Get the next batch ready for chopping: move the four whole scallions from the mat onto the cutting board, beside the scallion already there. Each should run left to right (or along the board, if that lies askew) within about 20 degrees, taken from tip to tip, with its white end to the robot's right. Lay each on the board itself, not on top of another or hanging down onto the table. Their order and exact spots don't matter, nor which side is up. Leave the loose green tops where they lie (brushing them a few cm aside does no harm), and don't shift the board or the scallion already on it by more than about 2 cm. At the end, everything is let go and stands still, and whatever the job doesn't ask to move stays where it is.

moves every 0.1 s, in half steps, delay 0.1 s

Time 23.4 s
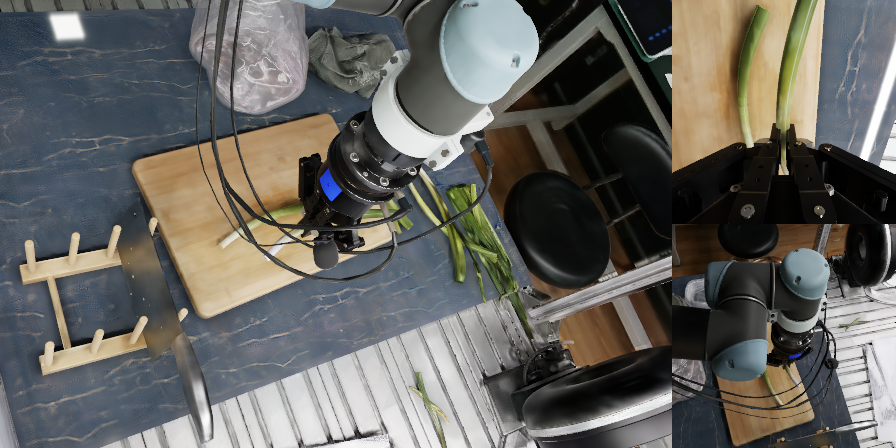C556 R560667330500600499449501586007

R472554489502492499493
R486538496
R493524498
R496516501
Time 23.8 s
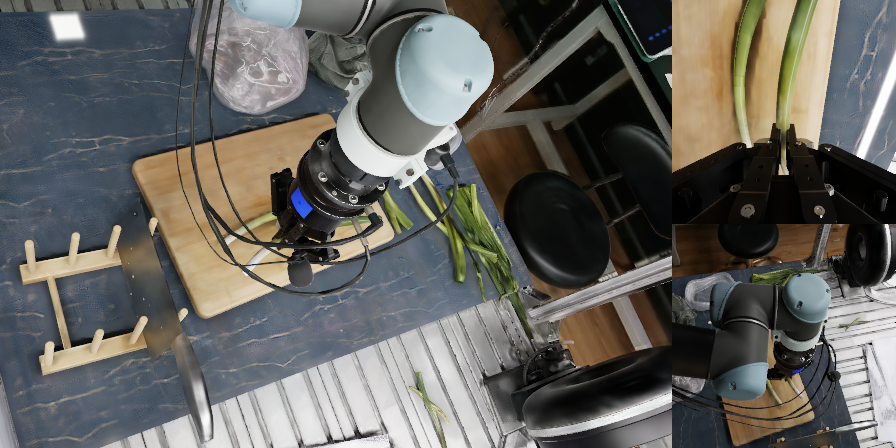C556 R555673328500600499444501583007

R498512501
R498510501
R500506500
hold
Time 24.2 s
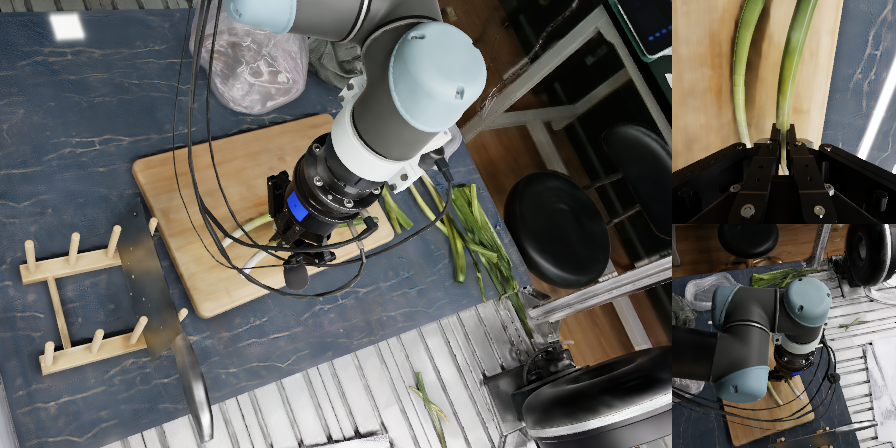C556 R555675328500600500444500583007

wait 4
R501506502
R501514502
R501530502
R501544502500498500493
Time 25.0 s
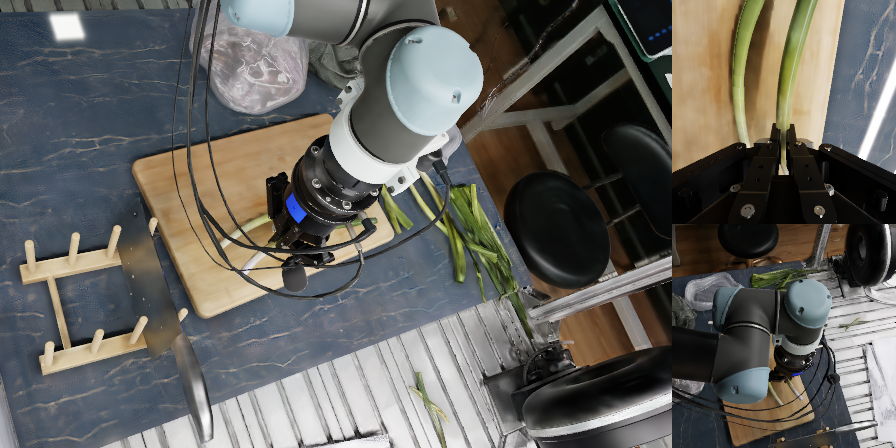C556 R555676328500600500444500583007

R501546502
R501542502
R501530502501498502516
R501522502501498502516
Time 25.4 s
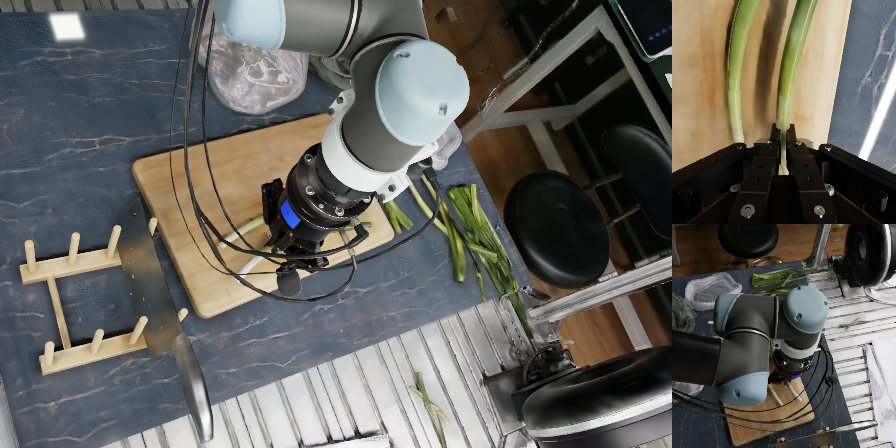C556 R555681328501600500444500583007

R499514502501500502516
R499508502500500500516
R499494502500500500513
R498480501
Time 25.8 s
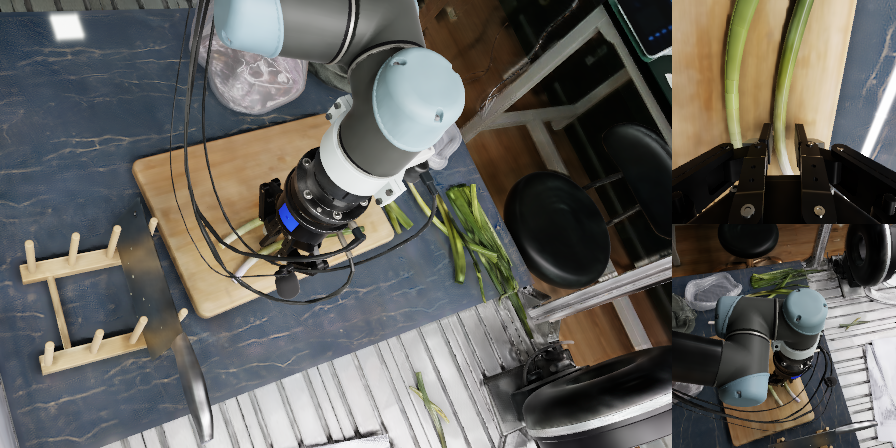C556 R555682328500600500443500582023

R505446503
R510412506
R551396525498518501500
R590394547498538501500
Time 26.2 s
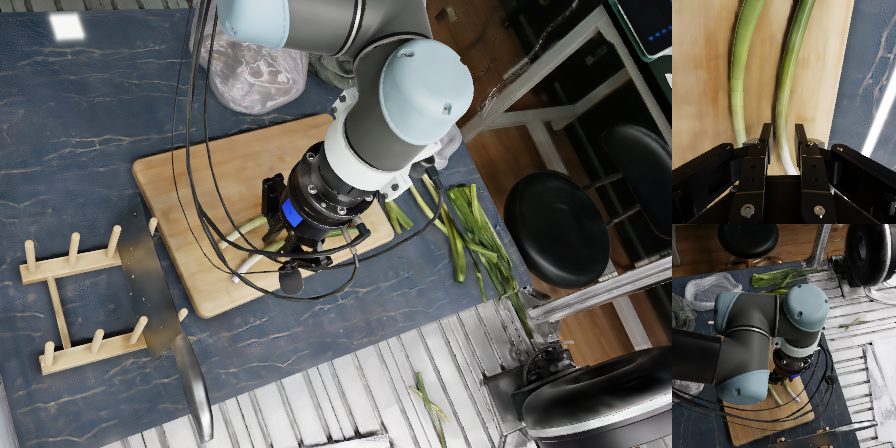C556 R555678329500600501444499583023

R630418569498568501500
R657444585498594501500
R674466594498618501500
R684480600498636501500
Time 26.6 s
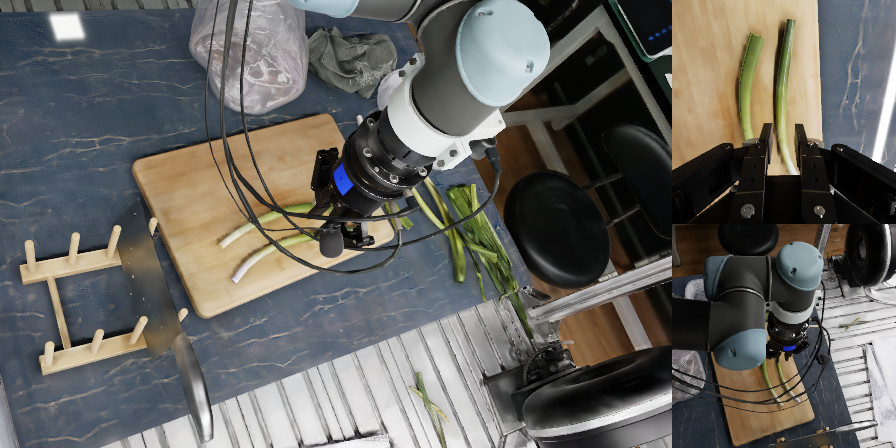C556 R569668336500600501465499594023

R687488603500648500500
R691492604500656500500
R696496607500660500500
R702498611500664500500
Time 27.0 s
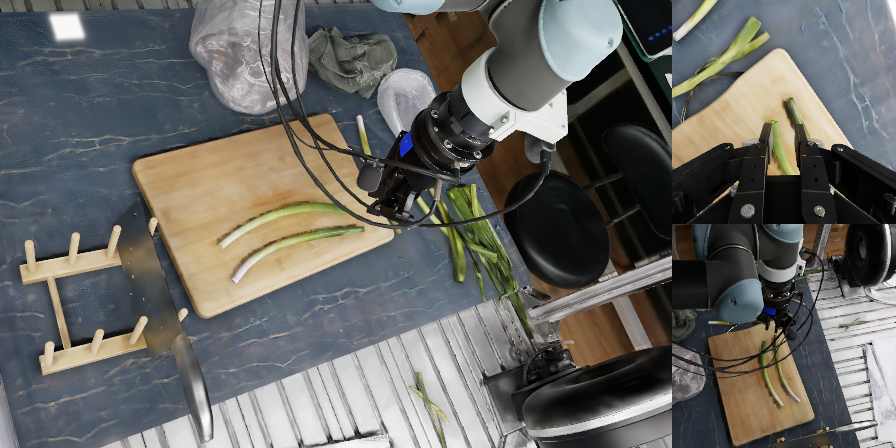C556 R589666347500600500519500598023

R709506614500658500500
R714512618500652500500
R689540604500626500500
R663564591500600500500
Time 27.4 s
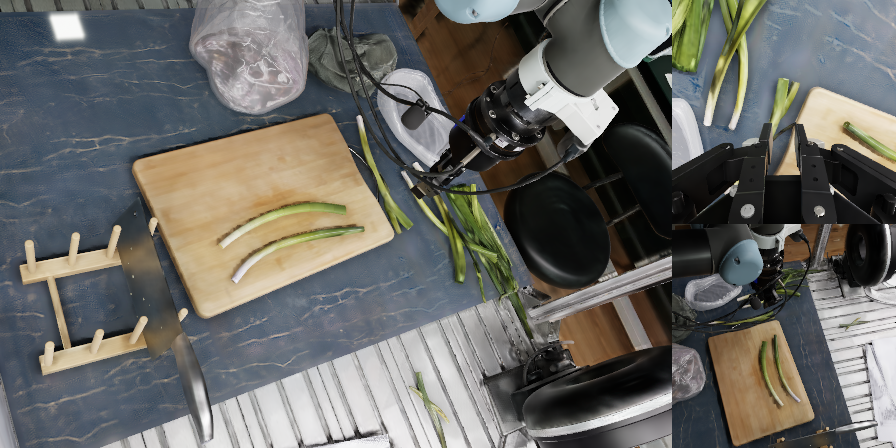C556 R610667358500600500569500573023

R616570565500568500500
R572568542500540500500
R538550523500520500500
R518534512500510500500
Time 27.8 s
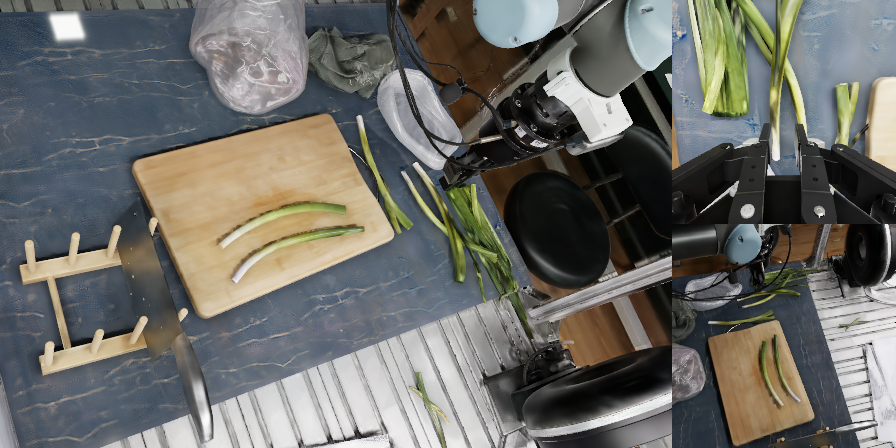C556 R626674366500600500589500546023

R508520506
R503510503
R502506501
R501504502
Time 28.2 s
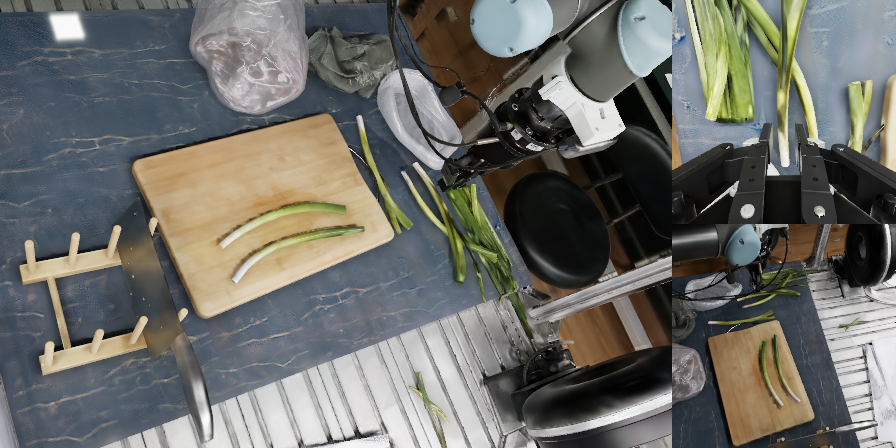C556 R627677367500600500590500544023

hold
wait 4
R500512500
R500524500
R500546500
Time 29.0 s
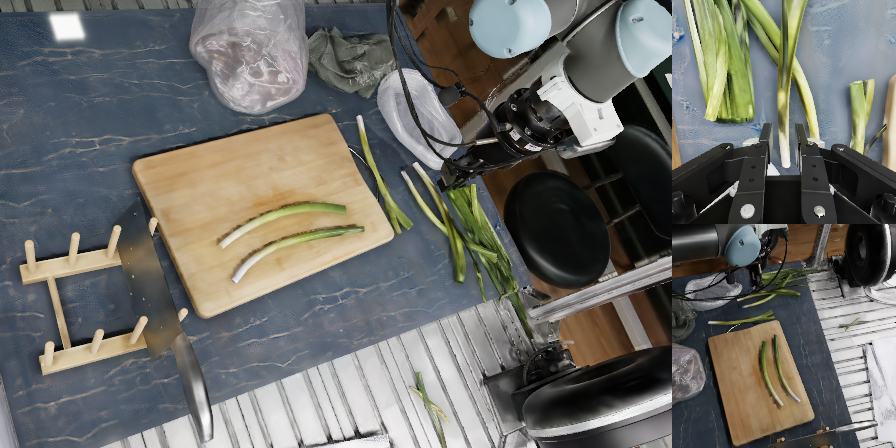C556 R627678368500600500590500543023

R500564500
R500564500
R500558500
R500542500500500500477
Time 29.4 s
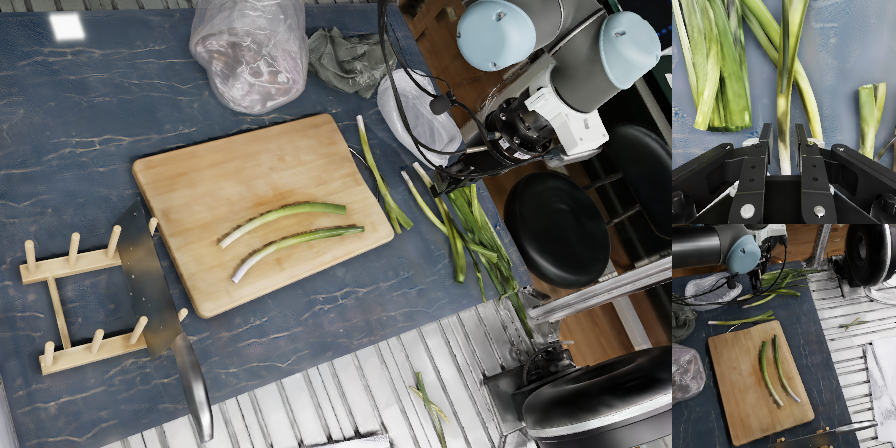C556 R627684368500600500590500543023

R500528500500500500477
R500516500500500500477
R500508500
R500504500500500500486
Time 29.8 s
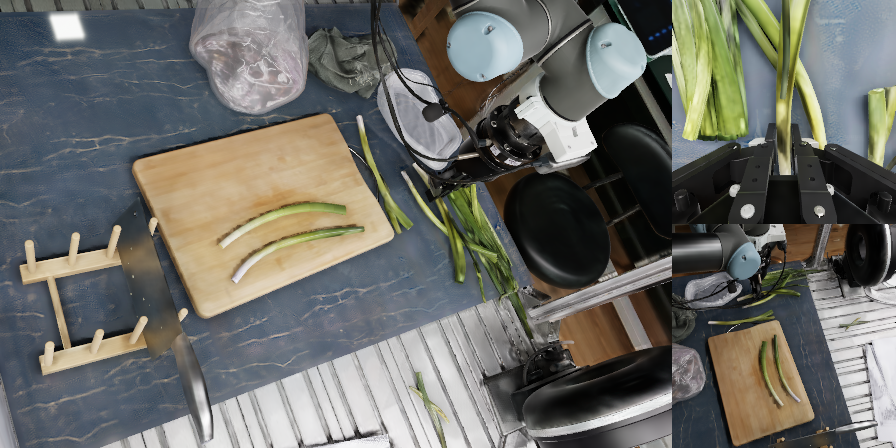C556 R627688368500600500590500543011

R500502500500500500493
R500490500500500500493
R500480500500500500493
R500450500
R499420498
R481380493498488499493
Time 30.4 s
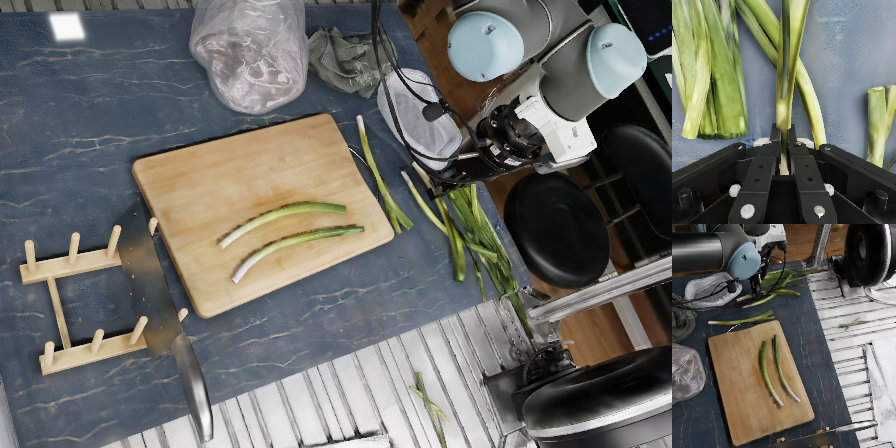C556 R627687368500600501590500543007

R463352488498478499493
R414366476498452499493
R372386467500430500493
R337422459500406500493
